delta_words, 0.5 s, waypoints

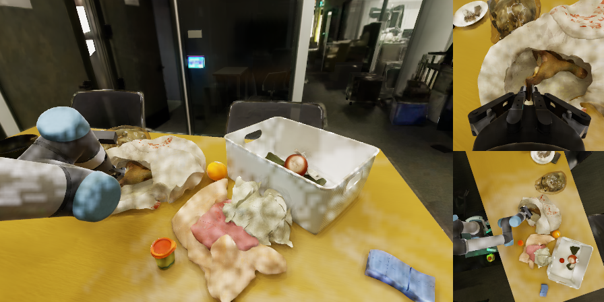R -366 392 549, -16 85 51, 99 13 10, 10. Camera 470, -1 48 88, 100 3 0

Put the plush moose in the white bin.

R left 27 up 49 near 54 tipnear 12 cw 3 tipleft 4 close 10
